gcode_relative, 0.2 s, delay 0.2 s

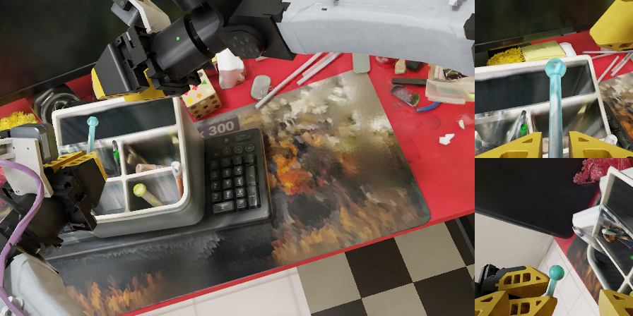R 326 229 271, 5 94 -34, 42 -33 -84, 47. L 271 297 231, 83 -43 -36, -43 -90 9, 10. Camera -110 45 735, 53 11 -84, -21 -94 -26

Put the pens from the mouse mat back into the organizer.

T1 G91 G1 X0.0 Y0.0 Z0.0 A0.0 B0.0 C0.0 S47.3
T2 G91 G1 X2.4 Y-0.6 Z1.3 A-0.2 B-0.5 C0.1 S0.0
